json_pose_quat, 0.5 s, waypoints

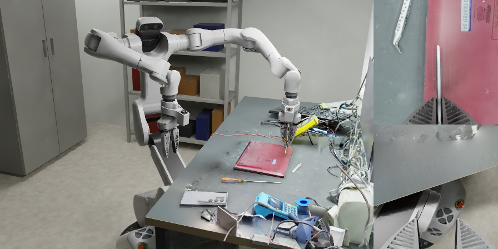R 164 -93 96, 1 0 -100, 42 -91 0, 52. L 257 489 59, 0 1 -100, -70 -71 -1, 5. Base. Camera 1627 -753 810, -84 42 -34, 45 89 0
{"right": {"position": [0.164, -0.093, 0.096], "rotation": [0.000, -0.977, -0.215, -0.003], "gripper": 0.052}, "left": {"position": [0.257, 0.489, 0.059], "rotation": [0.004, -0.925, 0.380, 0.003], "gripper": 0.005}, "base": [0.000, 0.000, 0.000]}

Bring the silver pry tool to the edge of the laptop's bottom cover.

{"left": {"position": [0.213, 0.330, 0.062], "rotation": [0.003, -0.782, 0.623, 0.005], "gripper": 0.000}, "base": [0.000, 0.000, 0.001]}
